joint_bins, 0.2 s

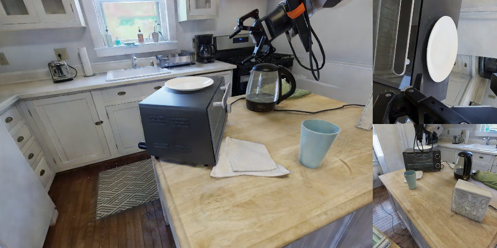R joints -5 14 -14 -107 72 119 -18, 700 -41 317, 53 66 -53, 33 41 85, 88. Camera 300 468 388, 72 -52 -46, -61 -79 -6

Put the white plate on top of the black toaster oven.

128 128 128 128 128 128 128 255
